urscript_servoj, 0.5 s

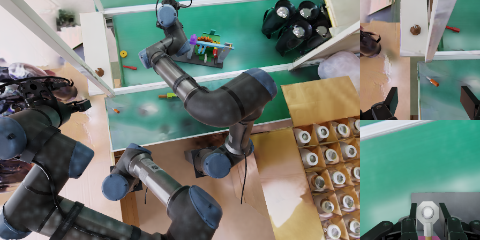R joints -67 -120 -89 -38 72 35, 772 -148 150, 47 -15 -87, -30 -95 0, 30. L joints -41 -48 -117 -86 68 45, 349 283 378, 47 -2 -88, -1 -100 2, 78. Camera 140 -14 994, 13 -11 -99, -18 -98 8
servoj([-1.1714, -2.0956, -1.5541, -0.6548, 1.2500, 0.6192]) # right
rq_move(169) # right
servoj([-0.7138, -0.8375, -2.0427, -1.5093, 1.1904, 0.7844]) # left
rq_move(28) # left

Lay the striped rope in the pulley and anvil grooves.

servoj([-1.1711, -2.1016, -1.5593, -0.6437, 1.2491, 0.6194]) # right
rq_move(255) # right
rq_move(30) # left
